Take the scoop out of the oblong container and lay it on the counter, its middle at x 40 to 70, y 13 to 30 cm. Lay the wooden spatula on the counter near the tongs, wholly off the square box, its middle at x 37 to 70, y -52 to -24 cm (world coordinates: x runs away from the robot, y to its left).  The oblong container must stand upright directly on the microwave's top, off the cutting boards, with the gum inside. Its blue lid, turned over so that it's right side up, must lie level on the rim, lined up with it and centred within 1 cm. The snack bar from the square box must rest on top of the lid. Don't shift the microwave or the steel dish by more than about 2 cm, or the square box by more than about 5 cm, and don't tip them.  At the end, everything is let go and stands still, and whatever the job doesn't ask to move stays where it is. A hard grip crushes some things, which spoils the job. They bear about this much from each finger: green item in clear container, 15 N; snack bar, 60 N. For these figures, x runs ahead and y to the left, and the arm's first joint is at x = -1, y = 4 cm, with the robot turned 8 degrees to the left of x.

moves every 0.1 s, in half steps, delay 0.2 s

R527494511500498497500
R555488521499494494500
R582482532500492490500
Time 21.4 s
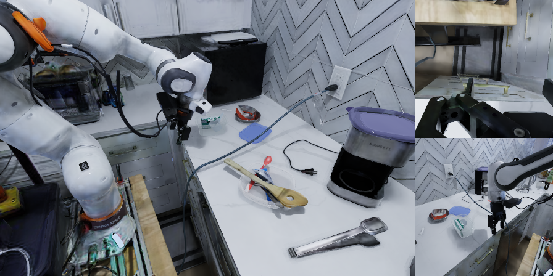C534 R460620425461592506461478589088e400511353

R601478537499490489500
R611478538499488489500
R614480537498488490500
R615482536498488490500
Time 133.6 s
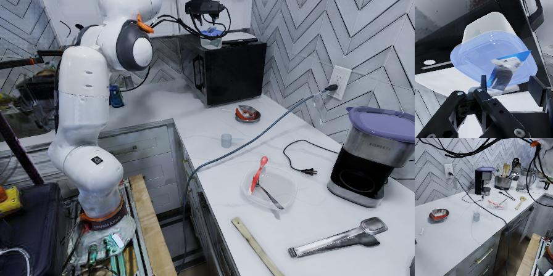C534 R498524535512576563402500519058e434525398

R482398417
R489428440
R495460468
R500490490
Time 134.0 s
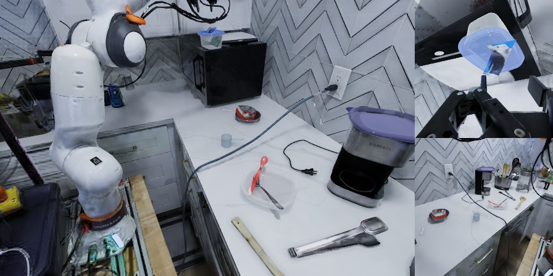C534 R495509523512576563402500519058e433522393

R506504502
R506506505
R506506505
R506502505
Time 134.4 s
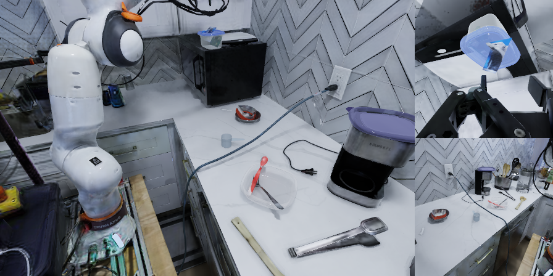C534 R494507521512577563402500519058e432522392

R505498504
R505496504
R502496501
hold
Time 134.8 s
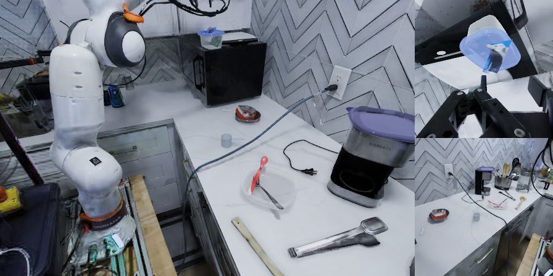C534 R495508521512577563402500518058e433522393

hold
hold
hold
hold
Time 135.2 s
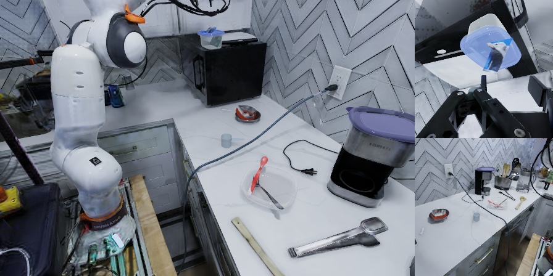C534 R495507522512577563402500518058e434523394

hold
hold
hold
hold
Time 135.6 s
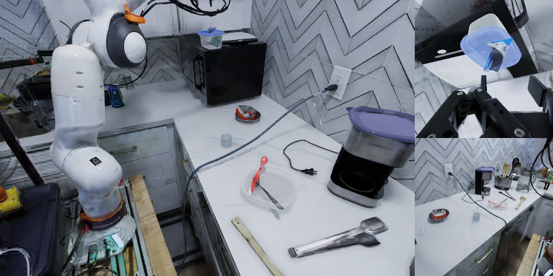C534 R495507522512577563402500519058e434523394

hold
hold
hold
hold
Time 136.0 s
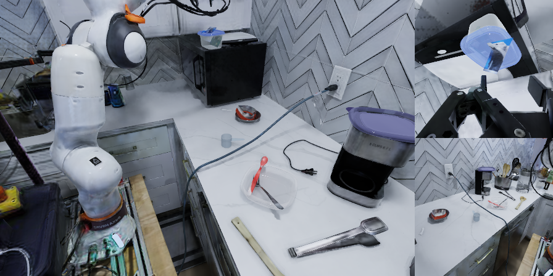C534 R495507522512577563402499519058e434523394

hold
hold
hold
hold
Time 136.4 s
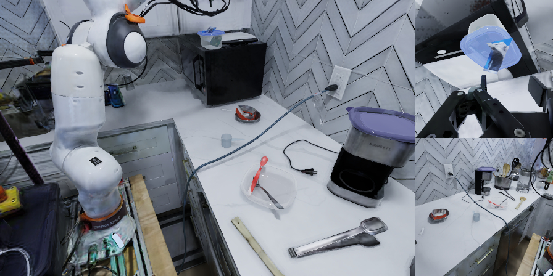C534 R495507522512577563402499519058e434523394

done
